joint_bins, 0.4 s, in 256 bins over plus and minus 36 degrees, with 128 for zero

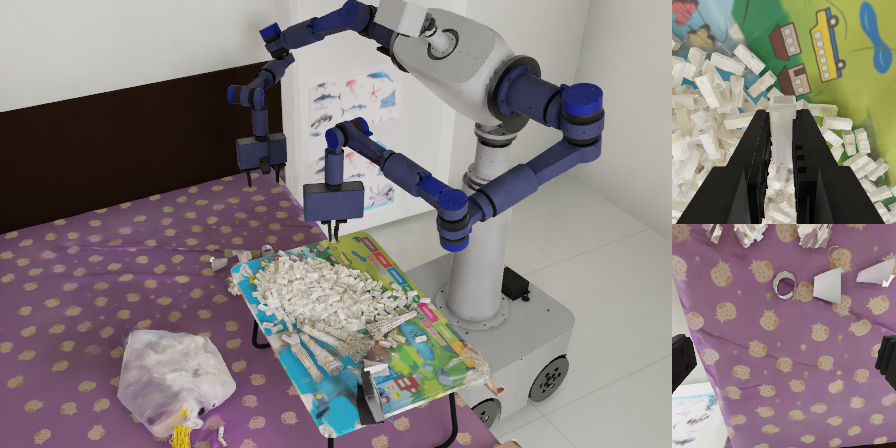R joints -17 30 50 -115 62 93 -34, 372 -443 285, 1 0 -100, 97 -26 1, 82. L joints -30 95 -7 -81 -73 95 33, 432 38 377, 1 -1 -100, -90 44 -1, 8. Camera 1279 1296 1452, -46 -68 -56, -83 56 0

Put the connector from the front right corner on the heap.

128 128 128 128 128 128 128 255 121 122 131 175 120 114 79 0
